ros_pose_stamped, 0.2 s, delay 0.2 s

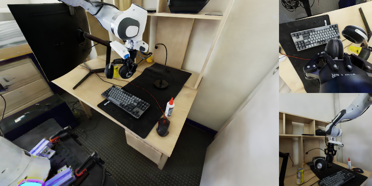R 626 20 200, -8 25 -96, 31 93 22, 55. Camera 161 -418 555, 62 45 -65, 58 -81 -1
pose: {position: {x: 0.6264, y: 0.0204, z: 0.2004}, orientation: {x: -0.151, y: -0.980, z: -0.119, w: 0.059}}
gripper: {position: 0.0548}

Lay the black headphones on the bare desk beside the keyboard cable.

pose: {position: {x: 0.5882, y: 0.0691, z: 0.1866}, orientation: {x: -0.202, y: -0.969, z: -0.131, w: 0.055}}
gripper: {position: 0.0153}
